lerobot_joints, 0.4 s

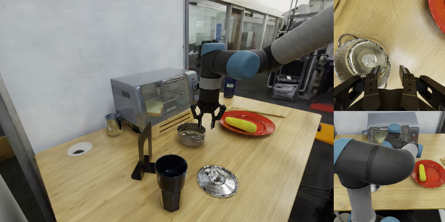R joints -195 -82 116 -124 -90 35, 502 2 84, 0 0 -100, -77 -64 0, 36. Camera 165 494 401, 70 -59 -41, -65 -76 -2
{"j1.pos": -195.2, "j2.pos": -82.0, "j3.pos": 115.9, "j4.pos": -123.6, "j5.pos": -90.0, "j6.pos": 34.8, "grip.pos": 42}

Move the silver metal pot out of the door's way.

{"j1.pos": -195.1, "j2.pos": -79.5, "j3.pos": 118.0, "j4.pos": -128.1, "j5.pos": -89.9, "j6.pos": 34.8, "grip.pos": 43}
